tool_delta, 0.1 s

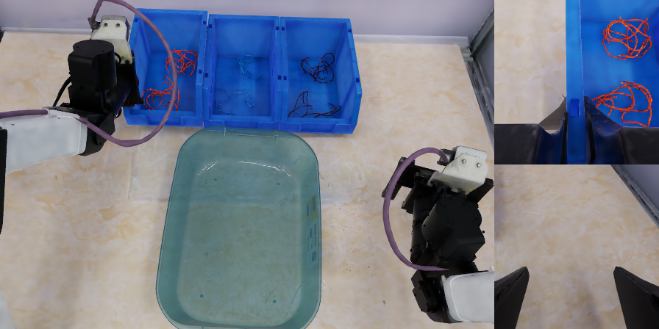R 337 633 343, 30 15 94, 95 -4 -30, 86. L -211 636 548, 4 40 92, 100 -3 -4, 11. Camera 725, 3 87 49, 100 -3 0

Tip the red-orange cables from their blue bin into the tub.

R500500500 L552503477500503499489
